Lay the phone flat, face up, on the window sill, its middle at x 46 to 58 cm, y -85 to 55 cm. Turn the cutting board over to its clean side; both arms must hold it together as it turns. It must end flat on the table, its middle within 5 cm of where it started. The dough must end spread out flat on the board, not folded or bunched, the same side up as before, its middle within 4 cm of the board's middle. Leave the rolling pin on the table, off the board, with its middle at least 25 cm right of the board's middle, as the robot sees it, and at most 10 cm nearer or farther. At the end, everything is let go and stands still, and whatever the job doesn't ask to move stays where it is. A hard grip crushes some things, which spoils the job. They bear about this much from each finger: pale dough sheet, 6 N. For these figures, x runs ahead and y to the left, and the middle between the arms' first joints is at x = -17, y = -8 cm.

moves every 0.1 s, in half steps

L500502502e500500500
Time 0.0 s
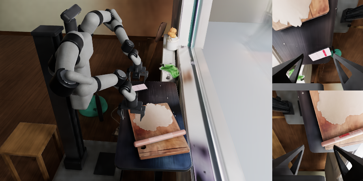C535 R495696467500600501599500489089e437608418 L503697559498600501401498510089e457608618

R504498502 L505504508504504496500e498498500
R504498502 L508512517507508491500e496498500
L511520527511512489500e496498500
L516524535514518484500e494496499
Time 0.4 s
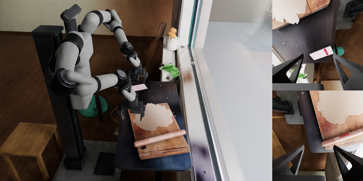C535 R495696467500600501599500489089e437608418 L503701563503600507401502516089e457608618

L516526541518522482500e492494499
L512526541518526480500e492494499
L510526541520530480500e490494499
L504526540522536480500e490494499
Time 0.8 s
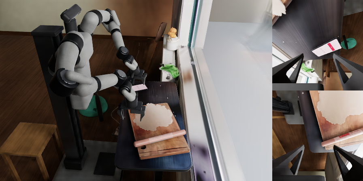C535 R495696467500600501599500489089e437608418 L504707572518597519407510536089e455607618

L498526538522540482500e488492499
L491524533520542484500e488492499
L487520529521544486500e486492499
L478520524519546488500e486490499
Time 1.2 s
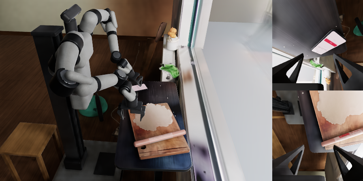C535 R495696467500600501599500489089e437608418 L500713578534591525424511564089e453606618

L470520519517548490500e486490499
L463518516515546492500e486490501
L463516508514544495500e488492501
L463514508512540497500e488492501
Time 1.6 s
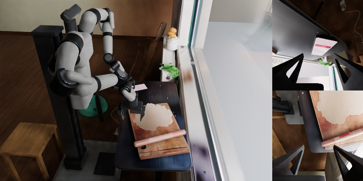C535 R495696467500600501599500489089e437608418 L491718580545587522449505586089e450605618

L462512506510536499500e490492501
L468508503508530499500e492492501
L478504502506522499500e494494501
L490500501502512500500e496494500
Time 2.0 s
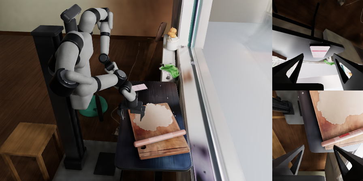C535 R495696467500600501599500489089e437608418 L484720581548586517466500594089e449604618

Le498496500
L504496502
L504498502
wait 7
L502504502
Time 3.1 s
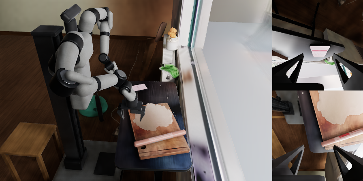C535 R495696467500600501599500489089e437608418 L484720581548586517467500594089e449604618

L504506504
L502510504
L500510502e487514511
L502510500e483516514
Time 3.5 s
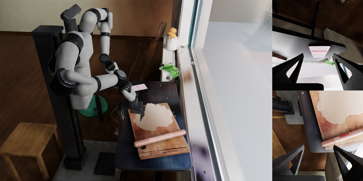C535 R495696467500600501599500489089e437608418 L487721582550585516468501595089e448605619

L493512507
L484516506
L494510501
L498510502
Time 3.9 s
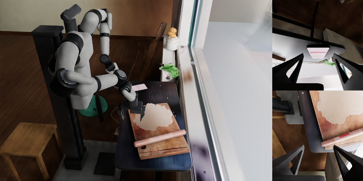C535 R495696467500600501599500489089e437608418 L485723583549586517467500594089e447607620

L500512502e491516509
L504512500e491516509
L492510503
L484514504
